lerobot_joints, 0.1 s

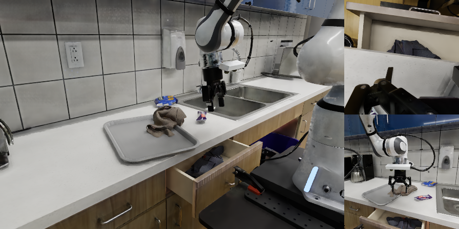R joints -27 0 19 -143 -5 133 -16, 411 -63 122, -19 -3 -98, -17 99 0, 84. Camera -122 649 397, 71 -63 -32, -67 -75 0
{"j1.pos": -26.6, "j2.pos": 0.5, "j3.pos": 19.3, "j4.pos": -143.1, "j5.pos": -4.7, "j6.pos": 132.7, "j7.pos": -16.3, "grip.pos": 96}

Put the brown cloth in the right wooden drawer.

{"j1.pos": -25.3, "j2.pos": 6.6, "j3.pos": 20.1, "j4.pos": -134.5, "j5.pos": -6.7, "j6.pos": 130.5, "j7.pos": -19.6, "grip.pos": 95}
